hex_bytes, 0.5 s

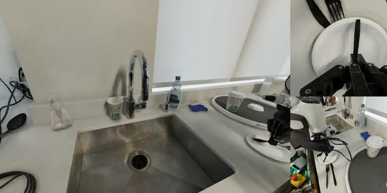R 578 355 384, -3 100 -9, -31 -9 -95, 7. Camera 395, 2 40 92, 100 -5 0

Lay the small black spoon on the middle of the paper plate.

7FA7FE851800800800FFF
